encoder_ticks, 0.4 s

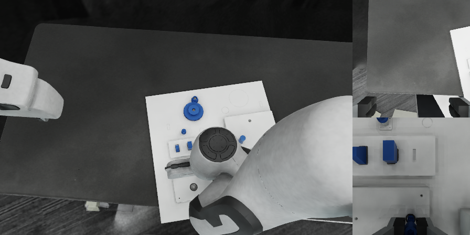R joints 34 17 1 -160 -10 178 80, 285 -30 40, 1 0 -100, 18 -98 0, 11. L joints 6 -37 9 -156 7 121 57, 329 344 325, 1 1 -100, -3 -100 -1, 78. Camera 150 41 807, 35 1 -94, 3 -100 0
2437,2242,2060,224,1938,4068,2955,11,2121,1628,2147,267,2124,3420,2700,78

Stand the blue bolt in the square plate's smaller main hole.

2443,2258,2054,228,1936,4080,2957,0,2121,1628,2147,267,2124,3420,2700,78
